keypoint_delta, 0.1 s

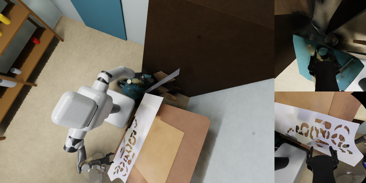R -253 1141 -488, 80 60 0, -2 2 -100, 72. L 109 1443 376, 25 97 -4, -14 0 -99, 52. Camera 1492, 0 99 17, 100 0 0

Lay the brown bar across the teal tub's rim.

L500500500501500505500500496
